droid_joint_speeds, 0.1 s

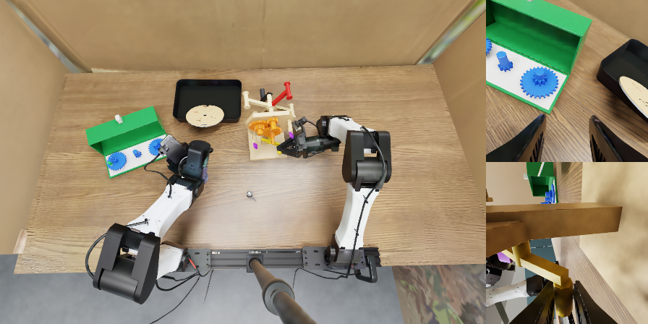R joints -1 134 84 -64 -76 -24, 367 -94 64, -7 97 -23, 1 -23 -97, 15. L joints -18 82 35 1 -46 -48, 351 262 117, 69 53 -50, 68 -71 18, 37. Camera 33 34 893, 33 1 -94, -1 -100 -1

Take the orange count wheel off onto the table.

[0.00, 0.00, 0.00, 0.00, 0.00, 0.00, 1.00, -0.27, 0.03, -0.10, 0.26, -0.13, 0.23, 0.58]
